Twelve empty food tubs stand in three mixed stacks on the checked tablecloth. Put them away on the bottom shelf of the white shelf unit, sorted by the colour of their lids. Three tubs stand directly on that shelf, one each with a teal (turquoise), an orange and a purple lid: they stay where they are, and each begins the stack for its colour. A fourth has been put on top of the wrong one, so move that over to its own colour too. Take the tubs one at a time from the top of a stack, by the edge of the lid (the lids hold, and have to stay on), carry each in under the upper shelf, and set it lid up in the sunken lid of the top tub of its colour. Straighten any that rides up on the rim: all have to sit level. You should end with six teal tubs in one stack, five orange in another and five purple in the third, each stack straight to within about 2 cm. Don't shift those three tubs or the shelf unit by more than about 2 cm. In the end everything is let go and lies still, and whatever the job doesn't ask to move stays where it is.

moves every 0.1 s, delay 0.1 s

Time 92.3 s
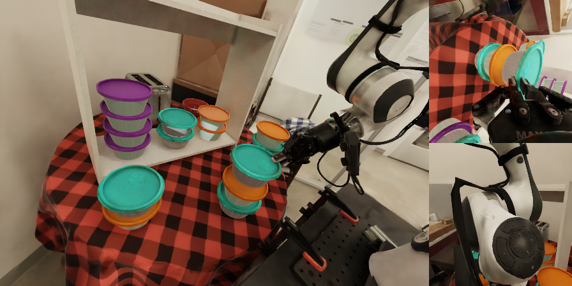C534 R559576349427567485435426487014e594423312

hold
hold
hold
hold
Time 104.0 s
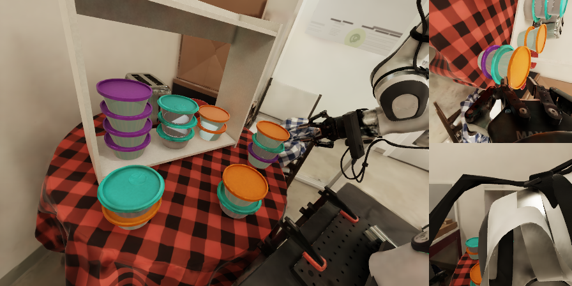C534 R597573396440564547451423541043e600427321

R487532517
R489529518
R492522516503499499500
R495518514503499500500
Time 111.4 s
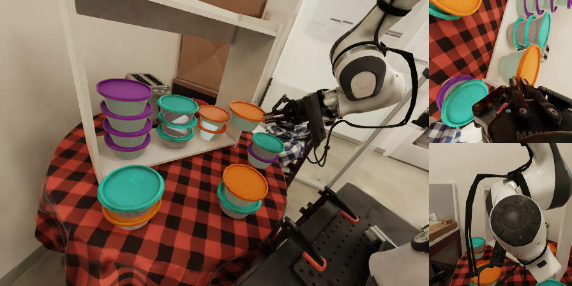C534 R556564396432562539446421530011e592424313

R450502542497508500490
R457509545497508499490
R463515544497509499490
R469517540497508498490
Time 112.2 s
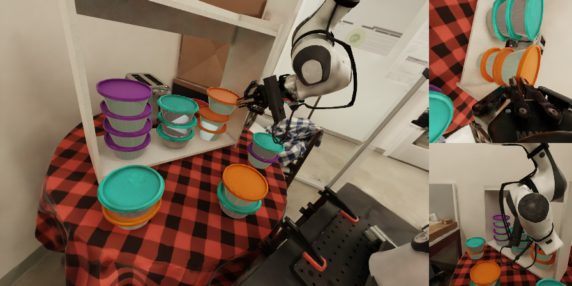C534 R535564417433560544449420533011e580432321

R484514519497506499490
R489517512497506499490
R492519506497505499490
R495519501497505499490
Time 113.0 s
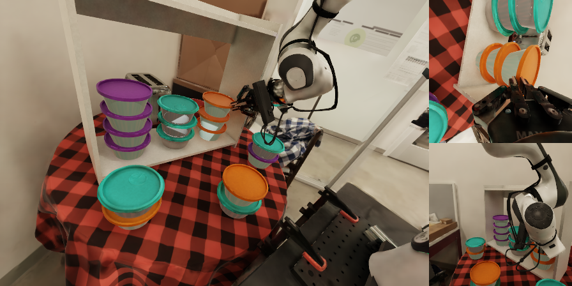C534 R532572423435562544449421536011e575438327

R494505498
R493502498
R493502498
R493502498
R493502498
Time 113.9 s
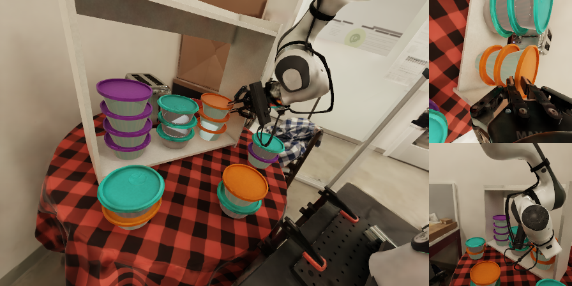C534 R530573422435561545451421537025e574439327

R504503499500501498513
R504503499
R503503499
R501502499
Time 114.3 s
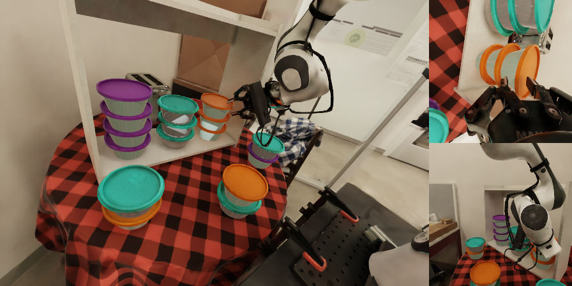C534 R531573423436562546451421537043e573439327

hold
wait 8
R505494495
R510489490
R508486479500498501500
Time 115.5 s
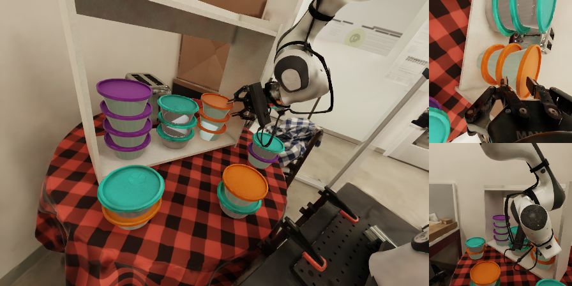C534 R531574422437562546450422537043e573439327

R506483468500496501500
R496486449500492501500
R484490434500489502500
R472497420500484503500
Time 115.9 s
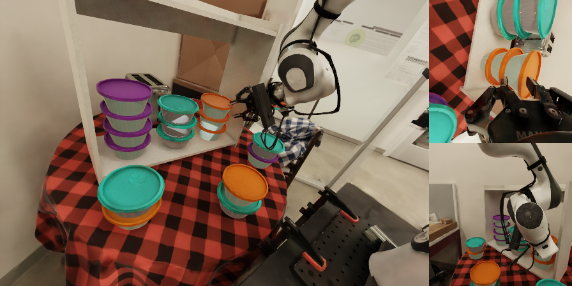C534 R532573416437563544448423536043e575437324

R464503414500480503500
R463506413500478504500
R463507414500476504500
R464506414500475504500
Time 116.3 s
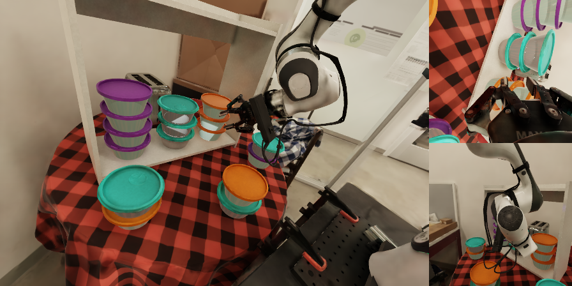C534 R521576393430564531442423526043e574433319

R466506414500474503500
R466505413500474503500
R467504413500474503500
R468504414500475503500
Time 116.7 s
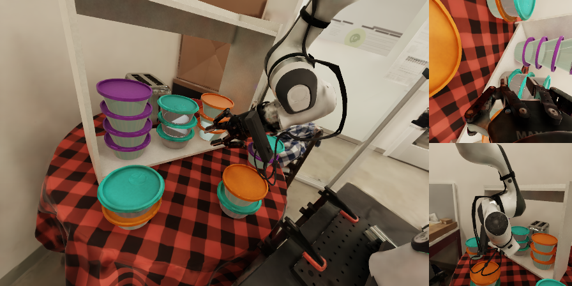C534 R510581369424563514438422511043e570433316

R469504416499477503500
R474504425499481503500
R478504433499484503500
R483504445499488503500
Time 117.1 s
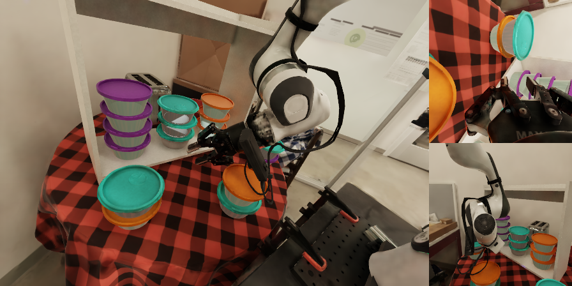C534 R499584346422563498437422498043e566434312

R486504455499492503500
R489503465499495502500
R491502471499497502500
R495500480499498502500
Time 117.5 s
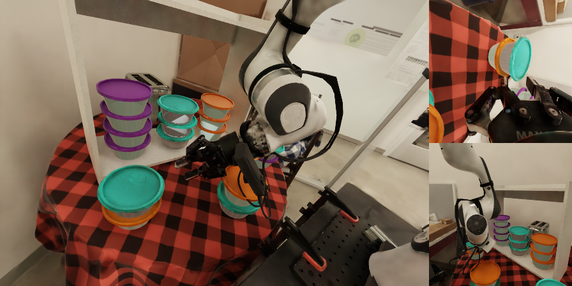C534 R494585333422563491438422492043e563434310

R498499488
R501498494
R502498497
R502498497
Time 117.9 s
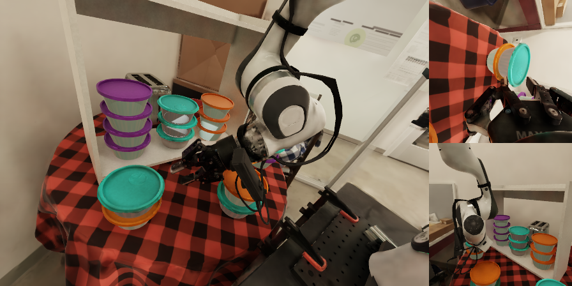C534 R493586330423562490438422491043e562434309

R502498497
R502498497
R501498498
R501498500
R501498501
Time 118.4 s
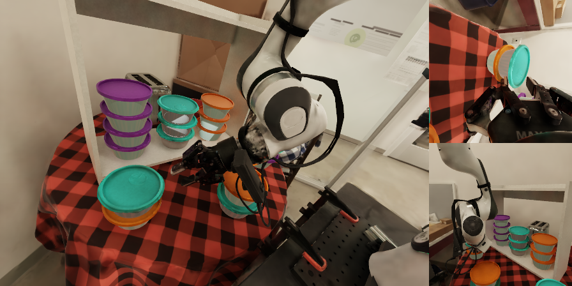C534 R493586329422562489439421492043e562434309

R501498502
R501498502
R500498502
R500498501
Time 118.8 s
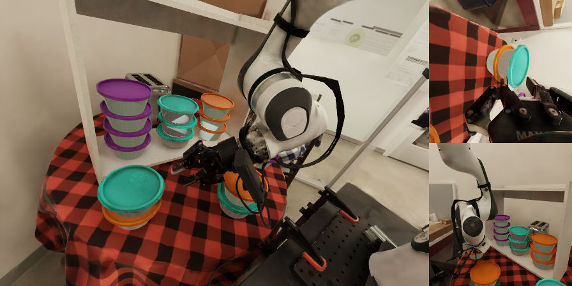C534 R494586329422561489439421492043e562434309

hold
hold
hold
hold
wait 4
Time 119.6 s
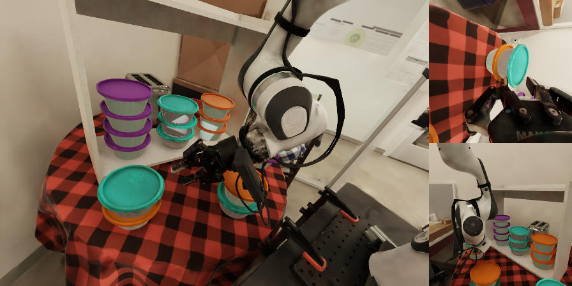C534 R493585330421561489440421492043e562434309

hold
R495509499
R489517498
R481526498
R475534497
R476533496
R476533496
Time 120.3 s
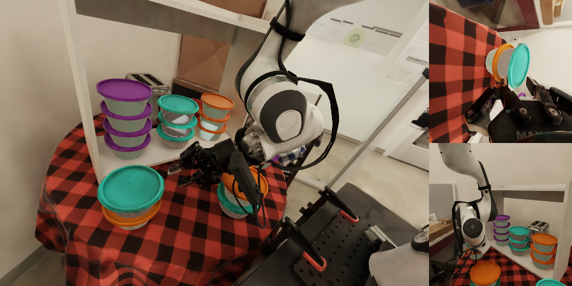C534 R491588330421560490440420492043e560436310

R477530496
R480524497
R484520498
R488516498
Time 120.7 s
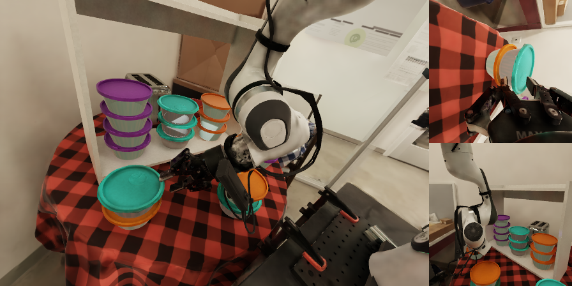C534 R487593329421560490440420492043e556441311

R491513498
R493511498
R493511497
R494510497
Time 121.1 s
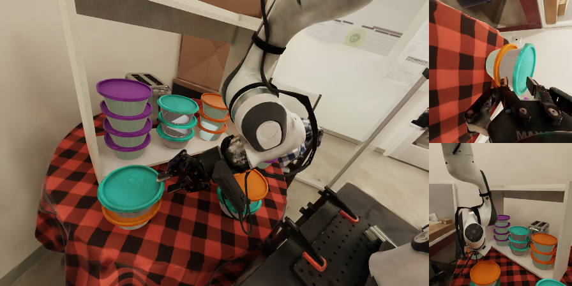C534 R485594329421560490440420492043e554443312

R496508498
R498505499
R500502501
R501500502500500500460
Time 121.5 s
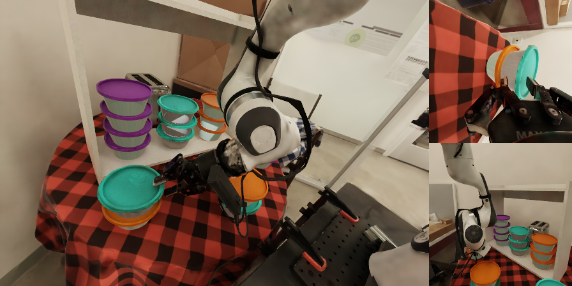C534 R484597328421561489440421492043e552445312

R502498502500500500460
R502498501500500500460
R502498501500500500469
R502498501500500500479
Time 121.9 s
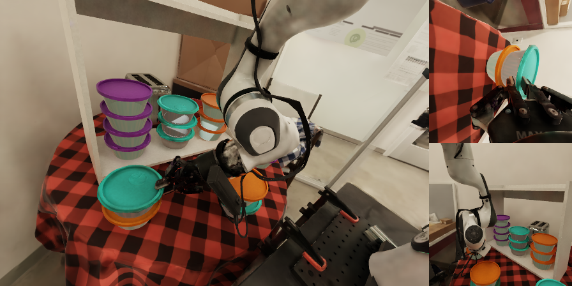C534 R484597328421561489440421492017e552445312

R502498501500500500486
R502498501500500500486
R502498501500500500486
R502498501
R502498501
R501498500
R501498500
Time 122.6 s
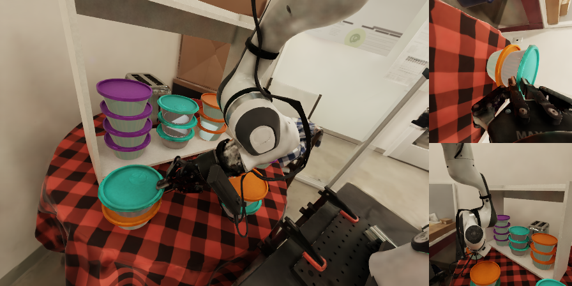C534 R484597329421561489440421492014e552445312

R501493499
R501487499
R501479498
R501472497
R501476496
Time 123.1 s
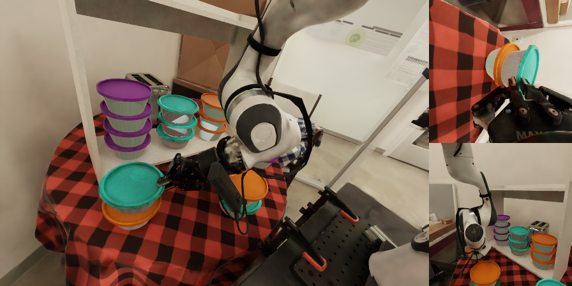C534 R484595330421561490440421491014e554443311

R501483495
R501490493
R501496493497500499490
R501498493497500499490
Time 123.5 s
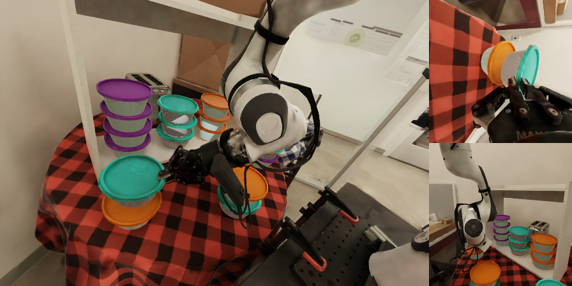C534 R484590330421561491440421490014e556440310

R500499493497500499490
R499498493497500500490
R499498495
R499498497
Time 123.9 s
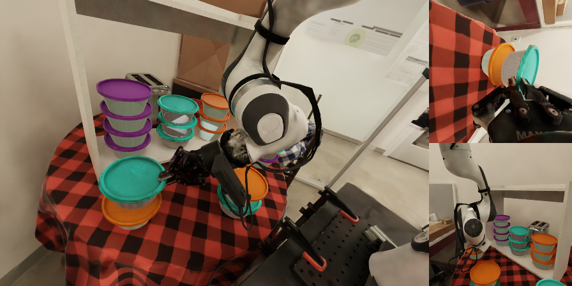C534 R484590329421561490440421491014e557439309

R499499498
hold
hold
hold
